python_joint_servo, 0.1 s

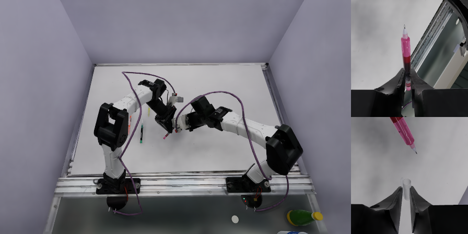R joints 43 88 61 -26 -7 -69, 296 -44 110, 34 48 -81, 82 27 51, 13. L joints -27 111 88 -70 45 14, 237 60 120, -35 -62 -70, -48 -52 70, 9. Camera -167 45 951, 49 -1 -87, -1 -100 0
right.servo_j([0.750, 1.541, 1.056, -0.447, -0.115, -1.205])
right.gripper.move(0.013)
left.servo_j([-0.469, 1.938, 1.534, -1.220, 0.784, 0.238])
left.gripper.move(0.009)

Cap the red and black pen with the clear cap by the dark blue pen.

right.servo_j([0.793, 1.473, 0.960, -0.238, -0.093, -1.421])
right.gripper.move(0.000)
left.servo_j([-0.469, 1.937, 1.534, -1.219, 0.784, 0.238])
left.gripper.move(0.000)
